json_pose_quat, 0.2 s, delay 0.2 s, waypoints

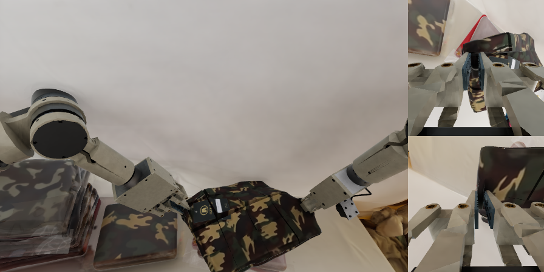R 681 -252 217, 33 -1 -94, -41 90 -15, 9. L 679 52 211, 27 -39 -88, 35 -82 46, 10. Base. Camera 408 1 627, 80 0 -60, 0 -100 0
{"right": {"position": [0.681, -0.252, 0.217], "rotation": [0.163, -0.220, 0.961, -0.043], "gripper": 0.009}, "left": {"position": [0.679, 0.052, 0.211], "rotation": [0.224, 0.949, 0.204, 0.092], "gripper": 0.010}, "base": [0.000, 0.000, 0.000]}

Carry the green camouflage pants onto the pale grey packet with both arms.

{"right": {"position": [0.671, -0.262, 0.196], "rotation": [0.161, -0.186, 0.968, -0.048], "gripper": 0.000}, "left": {"position": [0.697, 0.041, 0.191], "rotation": [0.231, 0.955, 0.169, 0.082], "gripper": 0.000}, "base": [0.000, 0.000, -0.001]}
